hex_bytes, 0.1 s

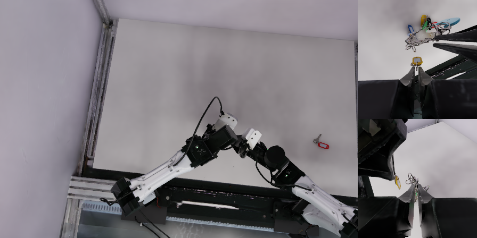R 177 1144 206, -80 16 58, 59 0 81, 1. L 114 1150 187, 28 87 42, 83 1 -56, 3. Camera 1369, 0 97 23, 100 0 0

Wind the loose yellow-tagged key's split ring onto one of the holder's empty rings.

7E57F780D8078067F4FFF800800800800800800FFF
